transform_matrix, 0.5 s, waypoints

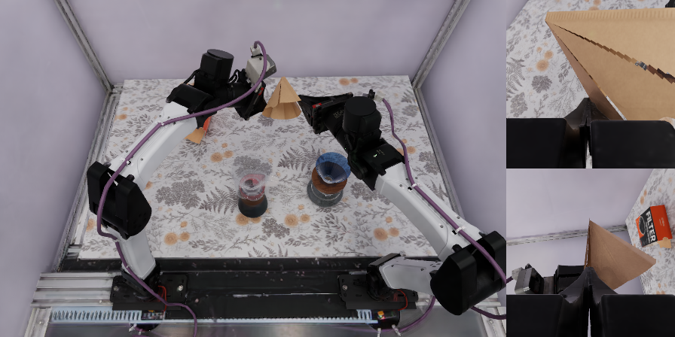R 374 -100 340, 92 35 -18, -16 -6 -98, 0. L 404 -10 282, 42 -78 -46, -88 -47 0, 0. Camera -181 9 953, 51 2 -86, 0 -100 -2
right matrix: 0.355 -0.164 0.920 0.374 -0.935 -0.065 0.349 -0.100 0.002 -0.984 -0.177 0.340; gripper: 0.000
left matrix: 0.210 -0.884 0.417 0.404 -0.407 -0.467 -0.785 -0.010 0.889 -0.005 -0.458 0.282; gripper: 0.000

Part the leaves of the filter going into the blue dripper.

right matrix: 0.354 -0.168 0.920 0.375 -0.935 -0.067 0.347 -0.100 0.004 -0.984 -0.181 0.338
left matrix: 0.197 -0.890 0.411 0.401 -0.397 -0.456 -0.797 -0.012 0.896 -0.006 -0.443 0.286
